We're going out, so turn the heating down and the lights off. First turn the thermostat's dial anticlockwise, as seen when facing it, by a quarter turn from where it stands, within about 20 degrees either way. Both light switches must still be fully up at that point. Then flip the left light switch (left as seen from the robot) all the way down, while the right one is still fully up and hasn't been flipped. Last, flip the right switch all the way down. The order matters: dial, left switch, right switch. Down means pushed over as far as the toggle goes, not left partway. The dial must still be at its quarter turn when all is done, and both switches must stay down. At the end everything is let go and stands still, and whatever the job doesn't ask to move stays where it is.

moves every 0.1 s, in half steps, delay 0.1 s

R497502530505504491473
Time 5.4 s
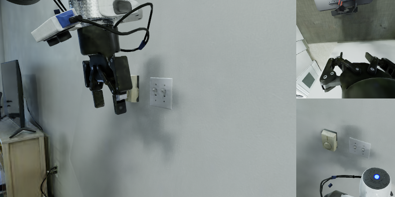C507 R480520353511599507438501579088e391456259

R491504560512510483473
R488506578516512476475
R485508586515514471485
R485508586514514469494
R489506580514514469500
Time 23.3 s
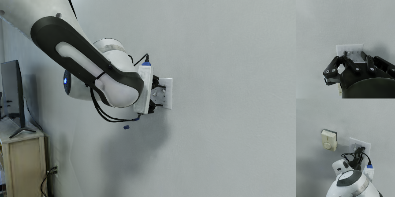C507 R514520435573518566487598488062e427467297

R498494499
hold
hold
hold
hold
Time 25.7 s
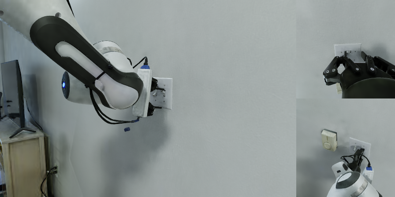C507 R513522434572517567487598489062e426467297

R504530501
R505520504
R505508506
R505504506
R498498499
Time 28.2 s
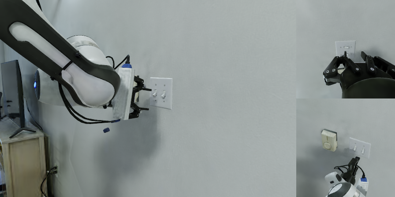C507 R501521424572517567487598489062e415461288

R503498497
R504500499
R504502499
hold
hold
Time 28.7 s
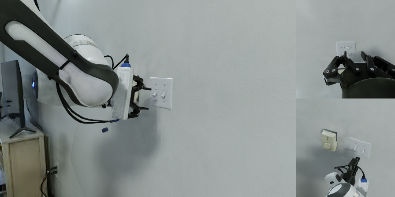C507 R501521423573517566487599489062e414460288

hold
hold
hold
hold
hold
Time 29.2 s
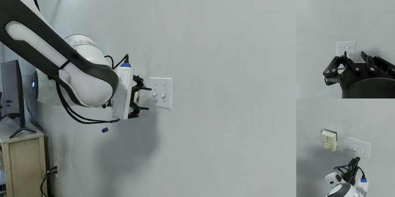C507 R501521423573517566487599489062e414460288

hold
hold
hold
hold
hold
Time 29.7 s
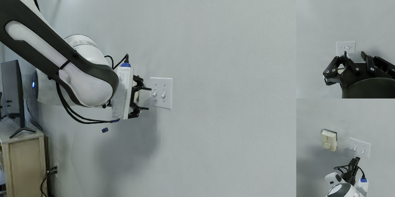C507 R501521423573517566487599489062e414460288

hold
hold
hold
hold
hold
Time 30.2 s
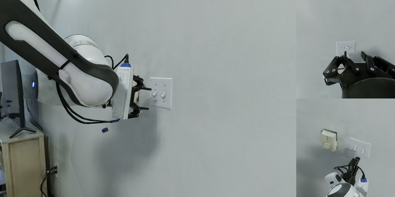C507 R501521423573517566487599489062e414460288

done
